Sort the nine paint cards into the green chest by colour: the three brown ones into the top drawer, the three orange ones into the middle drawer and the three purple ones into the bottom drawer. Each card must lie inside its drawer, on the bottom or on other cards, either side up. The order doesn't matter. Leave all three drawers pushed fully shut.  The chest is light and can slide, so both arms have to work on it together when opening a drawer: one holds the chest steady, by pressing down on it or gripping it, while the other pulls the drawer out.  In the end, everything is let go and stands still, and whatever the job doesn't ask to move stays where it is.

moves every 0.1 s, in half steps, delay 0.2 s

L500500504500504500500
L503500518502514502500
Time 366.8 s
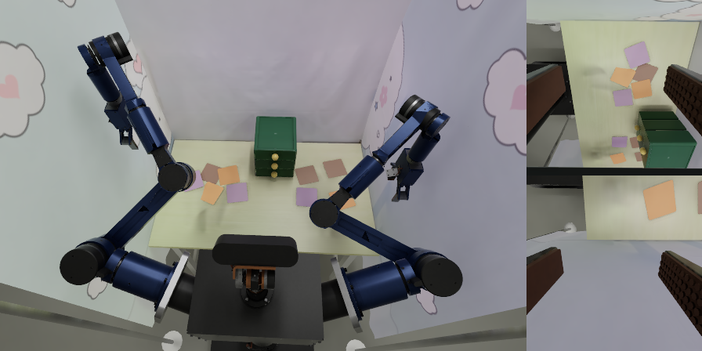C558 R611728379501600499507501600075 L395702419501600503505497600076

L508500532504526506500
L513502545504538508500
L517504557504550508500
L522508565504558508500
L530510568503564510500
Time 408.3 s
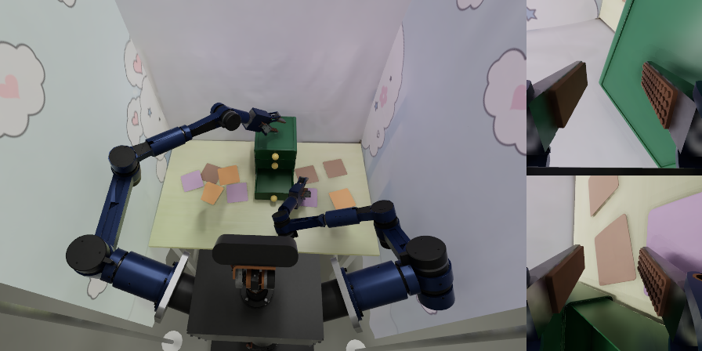C558 R551805433541556572493580441046 L520750473568565535442576471046

R508504496503522520500
R506504496501516516500
R504500496501512510500
R502498498502508506500
hold
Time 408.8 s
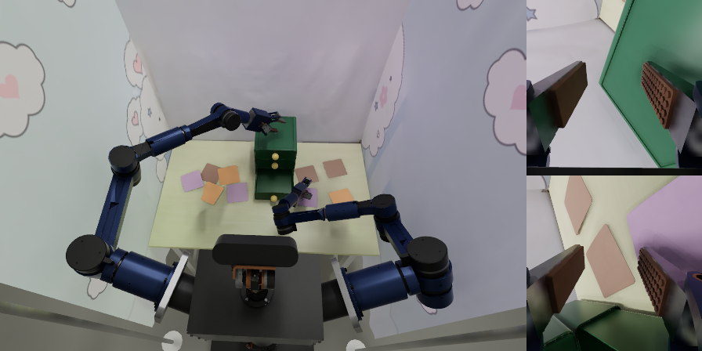C558 R553806431543564564466577446046 L520750473568565535442576471046

hold
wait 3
R496512504
R493532512
R493536512
R496518504
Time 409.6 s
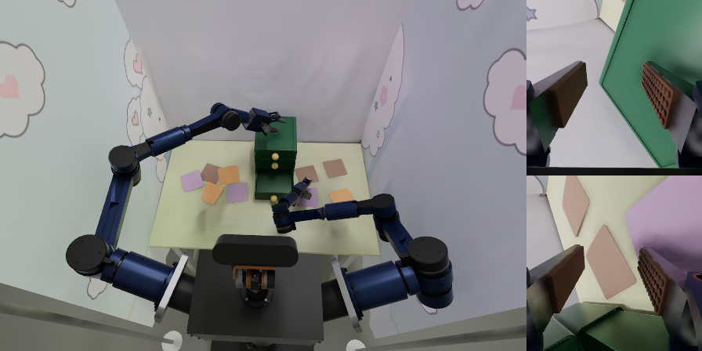C558 R552808432544564563463577448046 L520750473568565535442576471046

hold
hold
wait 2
R502502496
R504502494
R504502494
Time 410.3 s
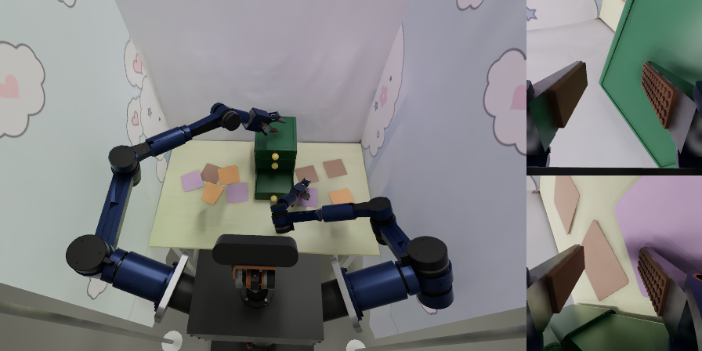C558 R552811433544564563463577448046 L520750473568565535442576471046

R502502494
R502502496
R502502496
R502502496
R502502496
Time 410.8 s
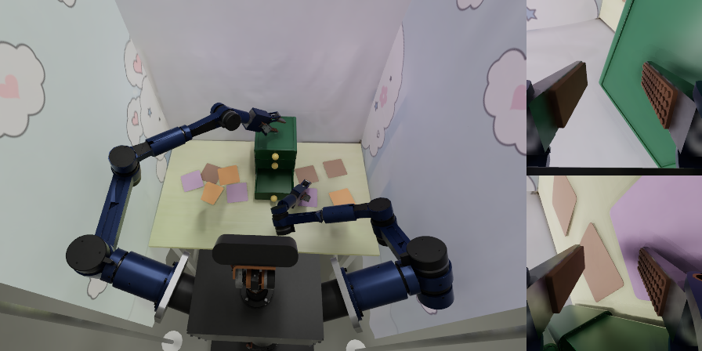C558 R552812431543564563463576447046 L520750473568565535442576471046

R502502496
R502502496
R502502496
R502500496
R502500496
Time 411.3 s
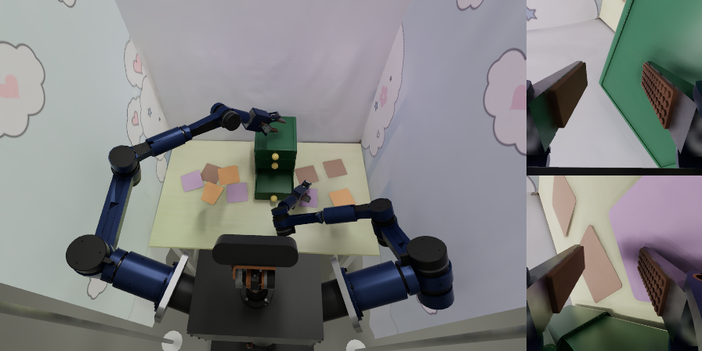C558 R552812430543564563463577447046 L520750473568565535442576471046

R502502496
R502502496
R502502496
R502502496
hold
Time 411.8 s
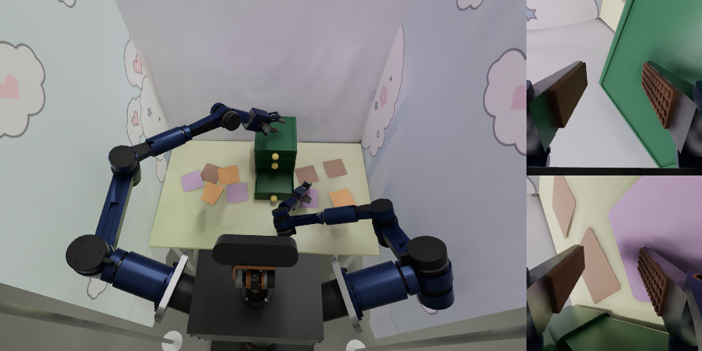C558 R553812430543564564463577448046 L520750473568565535442576471046

hold
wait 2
R505500488500504500500
R511502477500510500500
R505502486498506500500
R503500484498506500500
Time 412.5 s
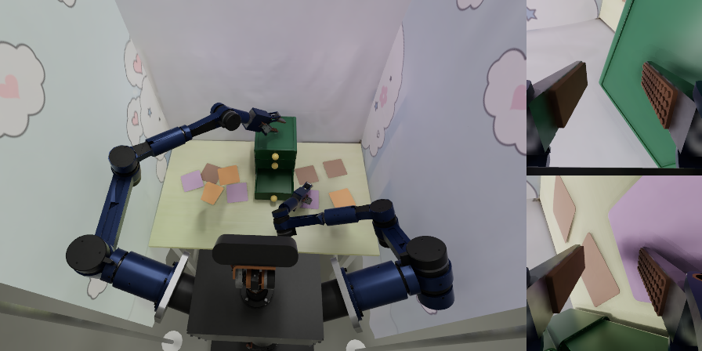C558 R554812428545564562462577449046 L520750473568565535442576471046

R511500477500510500500
R505502484
R505500484500508500500
R509500477500512500500
R507500476500512500500
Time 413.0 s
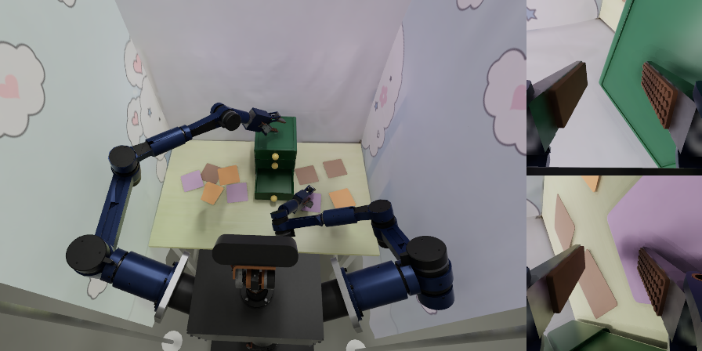C558 R556812423550564559458577452045 L520750473568565535442576471046

R509500473500514500500
R505500484500508502500
R505500484500508500500
R511500477500514500500
R509500473500512500500
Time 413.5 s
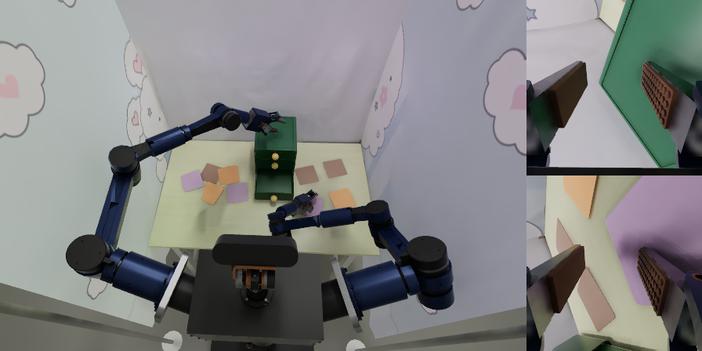C558 R559812417556564553453577457045 L520750473568565535442576471046

R509500475500512500500
R505502484500508500500
R505500484500508500500
R509500475500514500500
R509500473500514500500
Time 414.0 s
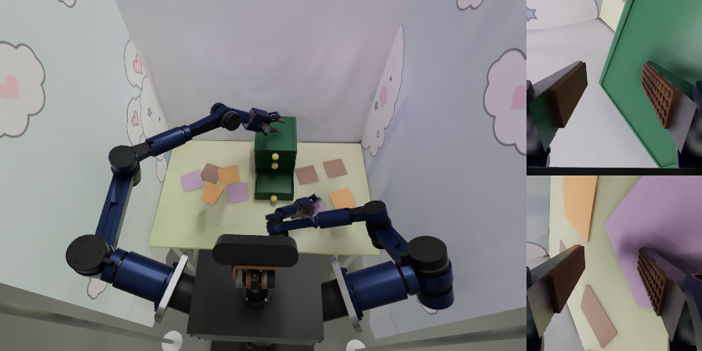C558 R561812411561564547448577462045 L520750473568565535442576471046

R509500475500512500500
R507500484498508500500
R507500484498508500500
R509500477500512500500
R509500473500512500500
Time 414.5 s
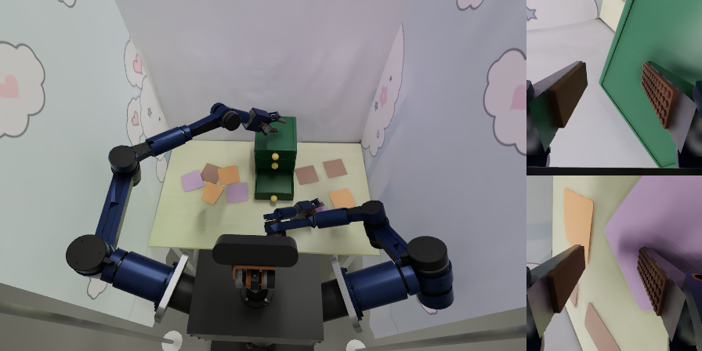C558 R564812405566564539444577468045 L520750473568565535442576471046

R509500473500512500500
R505500484500508500500
R505500484500508500500
R509500477500512500500
R511500473500514500500
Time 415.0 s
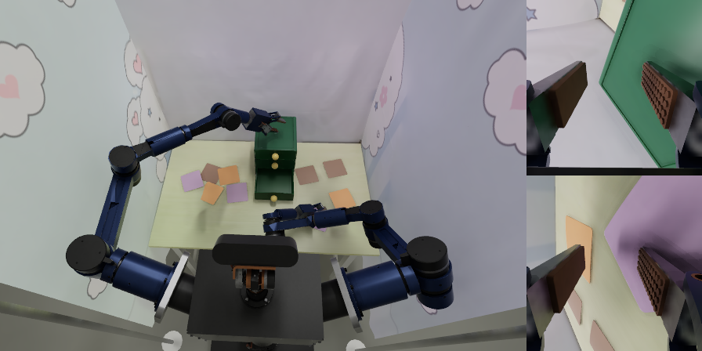C558 R566812399570564532441577474045 L520750473568565535442576471046

R511500473500514500500
R505500484500508500500
R505500484500508500500
R509500477500512500500
R509500475500512500500
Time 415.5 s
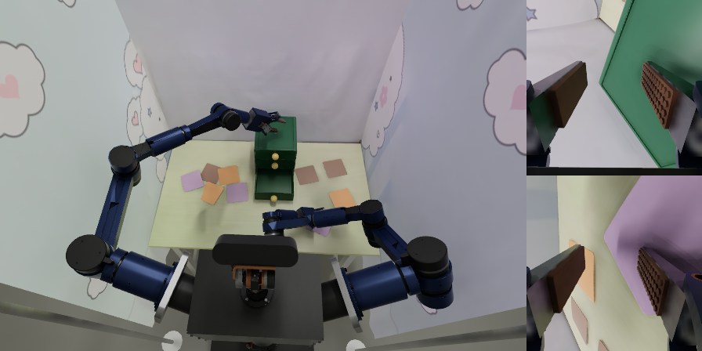C558 R569812393573564524439577481045 L520750473568565535442576471046

R509500473500512500500
R507500484498508500500
R507500484498508502500
R509500477500512502500
R509500475500512500500
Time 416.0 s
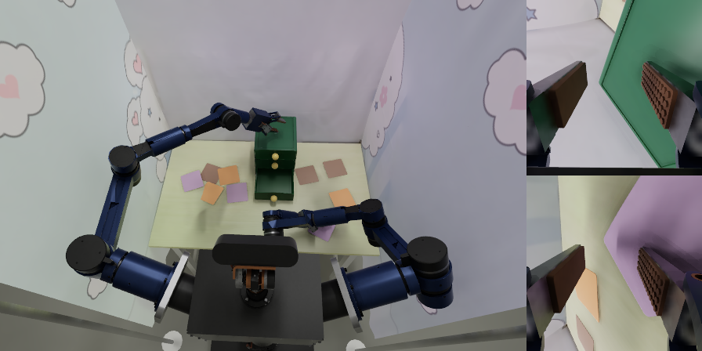C558 R571812387575564516437577488045 L520750473568565535442576471046

R509500473500512500500
R507500484500508500500
R507500484500508500500
R509500475500512500500
R509500473500512500500
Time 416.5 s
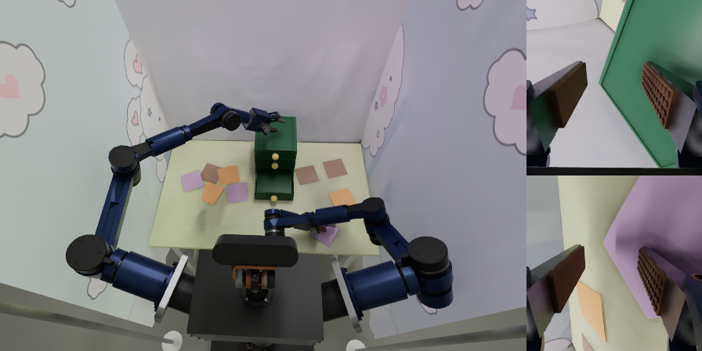C558 R573813381576565508436576494045 L520750473568565535442576471046

R509500475500512500500
R507500484500508500500
R505500486500508500500
R507500480500510500500
R507500480500510500500
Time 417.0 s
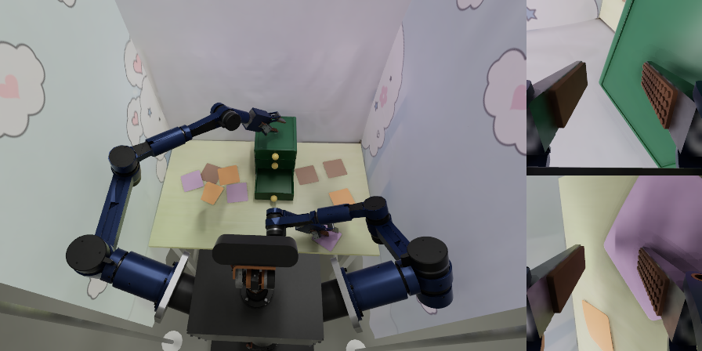C558 R575812374576565500435576501045 L520750473568565535442576471046

R507500482498508500500
R507500484498508500500
R505500488500508500500
R503500488500506500500
R503500488500506500500
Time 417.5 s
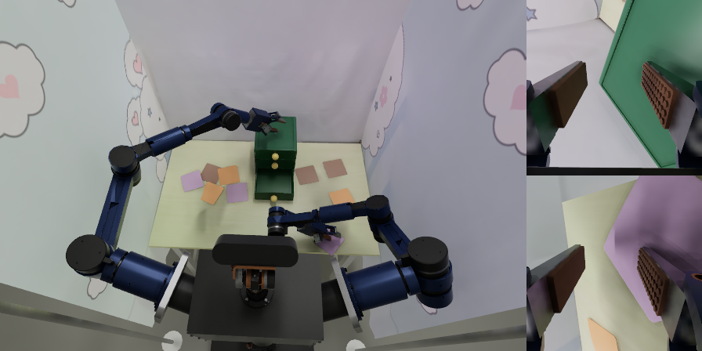C558 R577813369576565493436576507045 L520750473568565535442576471046

R503500490500506500500
R504500492500506500500
R504500492
R504500492500504500500
R502500492
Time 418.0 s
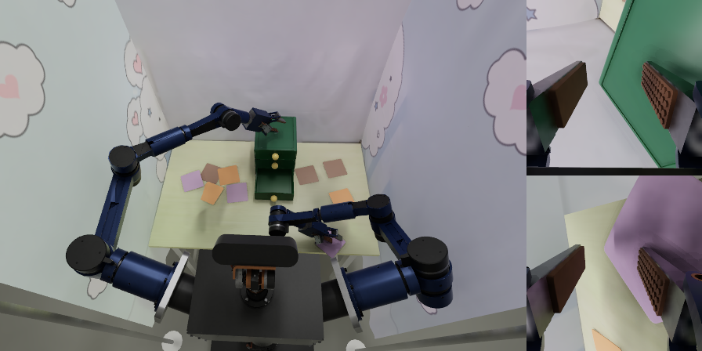C558 R578813366576564489436576510045 L520750473568565535442576471046

R502500494500502500500
R502500494500504500500
R502500496
R502500496
R502500496500502500500
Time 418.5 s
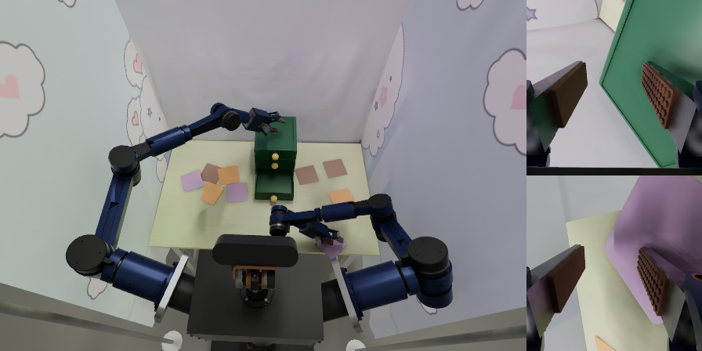C558 R579813364575564486437577512045 L520750473568565535442576471046

R502500496
R502500496500504500500
R502500496
R502500496
hold
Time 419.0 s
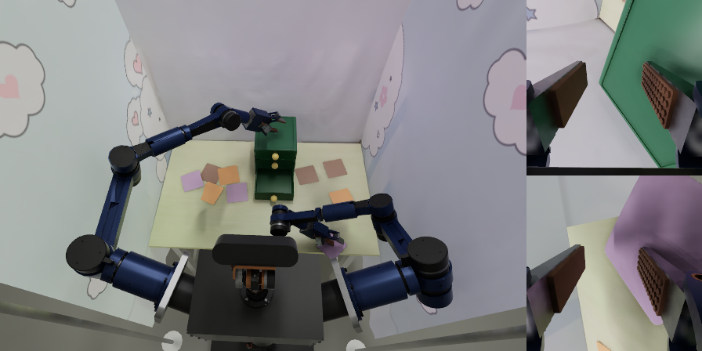C558 R579812363575564484437577514045 L520750473568565535442576471046

R500500498500502500500
R500500496
R502500496500502500500
R502500496
hold
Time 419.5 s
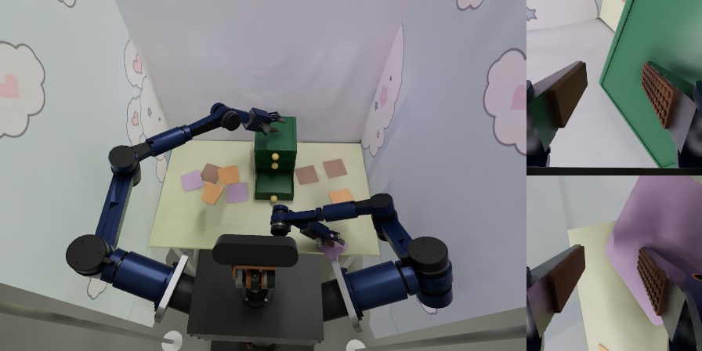C558 R580812362575564483437577515045 L520750473568565535442576471046

hold
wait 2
R504500492500506500500
R505500484500510500500
R505500484500508500500
R505502486500506500500
